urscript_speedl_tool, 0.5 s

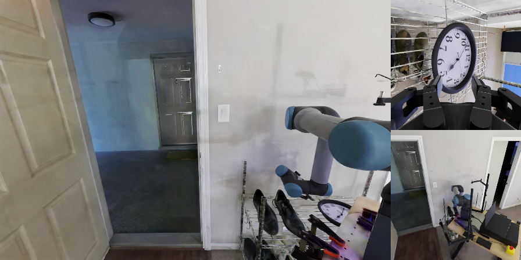R 737 699 840, 78 62 -8, 61 -79 -7, 45. Camera 519, -1 27 96, 100 4 0

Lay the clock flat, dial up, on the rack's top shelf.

halt
